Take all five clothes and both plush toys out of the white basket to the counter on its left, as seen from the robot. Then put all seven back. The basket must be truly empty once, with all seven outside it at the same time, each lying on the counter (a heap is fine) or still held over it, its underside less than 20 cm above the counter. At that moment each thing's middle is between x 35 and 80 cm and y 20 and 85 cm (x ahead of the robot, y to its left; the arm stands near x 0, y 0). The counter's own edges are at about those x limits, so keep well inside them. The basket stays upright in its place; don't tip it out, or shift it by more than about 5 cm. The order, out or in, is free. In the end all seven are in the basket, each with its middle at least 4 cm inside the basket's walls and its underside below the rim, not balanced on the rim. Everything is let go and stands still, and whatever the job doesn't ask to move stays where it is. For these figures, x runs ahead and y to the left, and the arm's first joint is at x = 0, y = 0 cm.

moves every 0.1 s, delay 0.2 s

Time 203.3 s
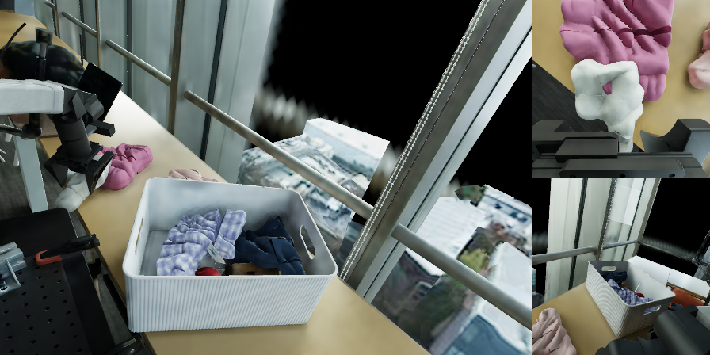C529 R402627410501597526600501492075

R502504500
hold
hold
hold
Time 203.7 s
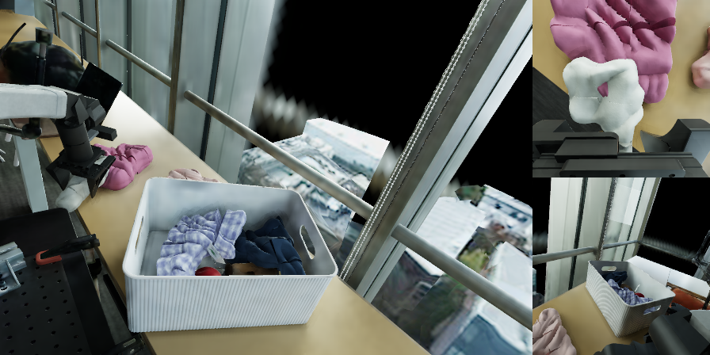C529 R403630410501597525600501491075

R499499500501500500460
R499499500501500500460
R499498500500500500460
R499494501501500500460
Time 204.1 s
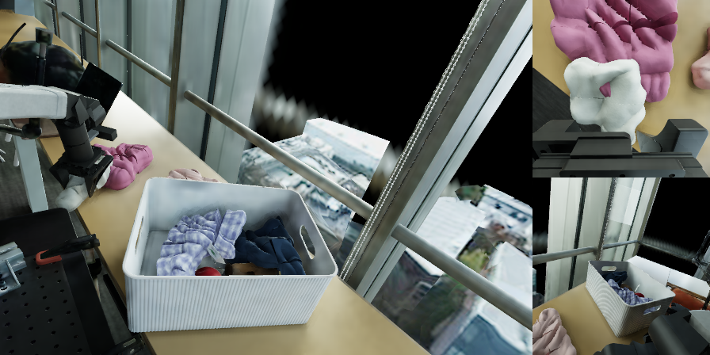C529 R403630410501597525600501491057

R500493502501500500460
R500494501501500500460
R500494501501500500460
R500494501
